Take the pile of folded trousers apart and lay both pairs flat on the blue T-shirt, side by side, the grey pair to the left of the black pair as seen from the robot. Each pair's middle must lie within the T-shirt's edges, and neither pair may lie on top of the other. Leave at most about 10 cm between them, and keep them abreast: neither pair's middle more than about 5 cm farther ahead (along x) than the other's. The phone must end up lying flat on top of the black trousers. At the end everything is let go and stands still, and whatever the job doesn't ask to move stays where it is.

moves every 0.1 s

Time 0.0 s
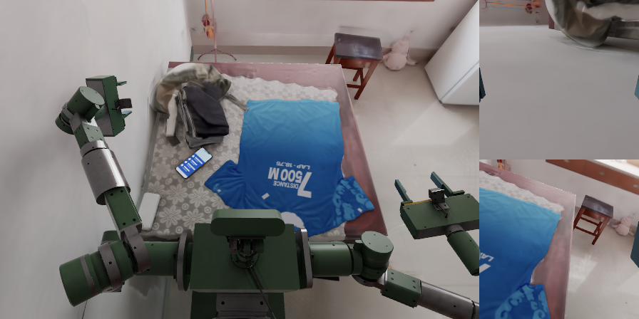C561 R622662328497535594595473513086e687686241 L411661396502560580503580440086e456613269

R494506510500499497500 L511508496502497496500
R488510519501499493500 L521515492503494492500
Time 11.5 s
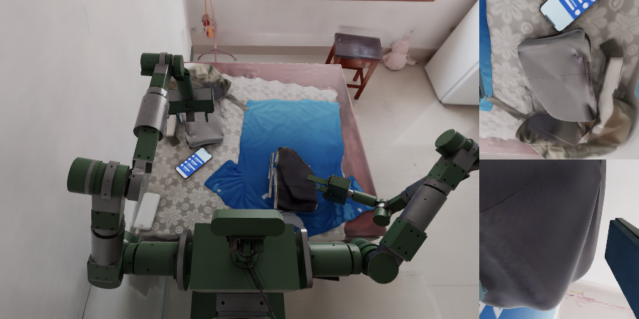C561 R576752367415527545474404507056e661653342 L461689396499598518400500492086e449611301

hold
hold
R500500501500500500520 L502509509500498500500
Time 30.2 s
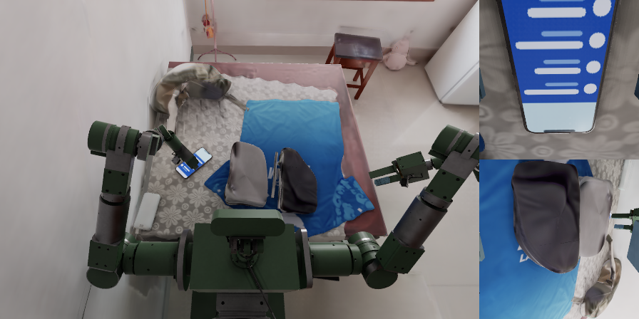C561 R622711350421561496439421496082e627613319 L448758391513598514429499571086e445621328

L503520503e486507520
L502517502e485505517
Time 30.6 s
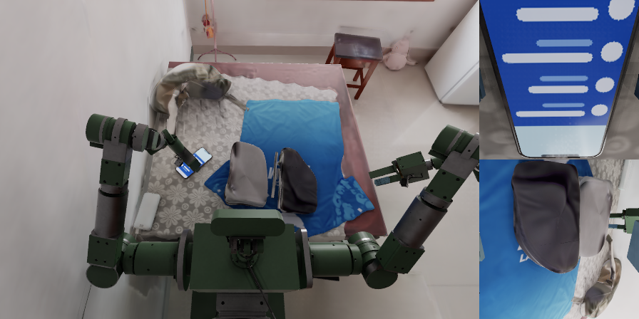C561 R622711350421561496439421496082e627613319 L449765391513598514429500571086e441623335

L501512502
L501507501
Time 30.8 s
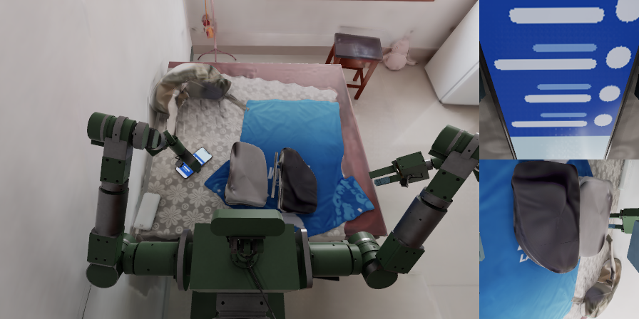C561 R622711350421561496439421496082e627613319 L450767392513598514429500570086e441624337

L500502500
hold
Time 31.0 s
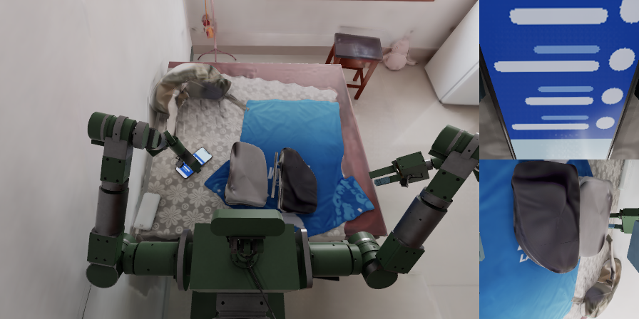C561 R622711350421561496439421496082e627613319 L450767392513598514429500570086e441625337

hold
L500500500500500499460
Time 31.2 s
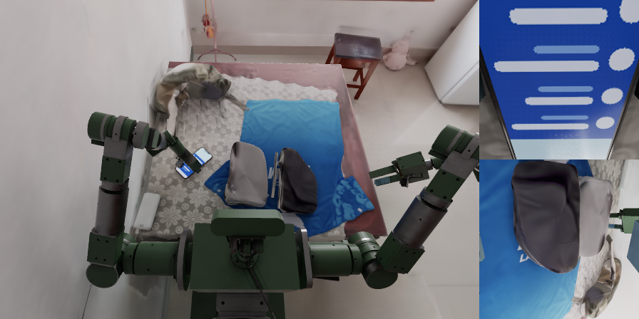C561 R622711350421561496439421496082e627613319 L450767392513598514429500571082e441625337

L500500500500500499460
L500500500500500500460
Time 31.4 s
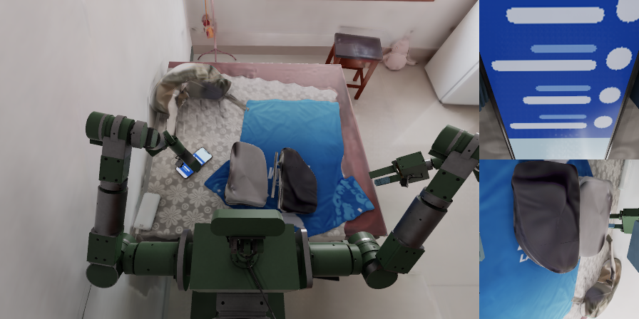C561 R622711350421561496439421496082e627613319 L450767392514598514429500571078e440625337

L500500500500500500460
L500500500500500500460
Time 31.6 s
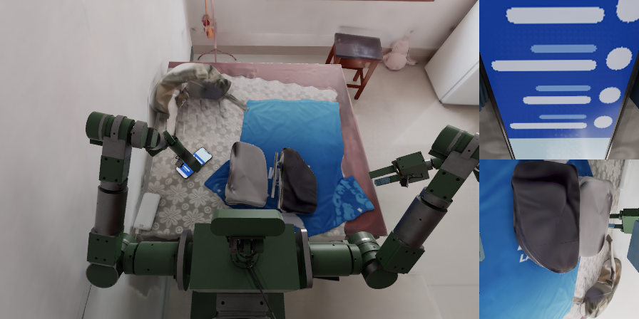C561 R622711350421561496439421496082e627613319 L450767392514598514429500571078e440624337

L501487499
L502473497
